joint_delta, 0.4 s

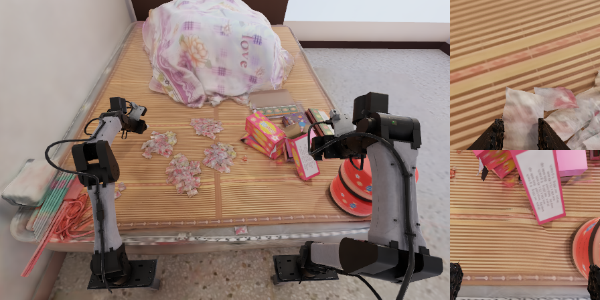R joints -13 77 99 -85 -5 -13, 273 -354 310, 47 -1 -88, 1 -100 2, 94. L joints 9 146 129 -37 15 23, 632 364 68, 61 -18 -77, -32 -95 -4, 26. Camera -102 -9 801, 62 -4 -78, -3 -100 2

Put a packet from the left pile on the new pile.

L500507510496500500497
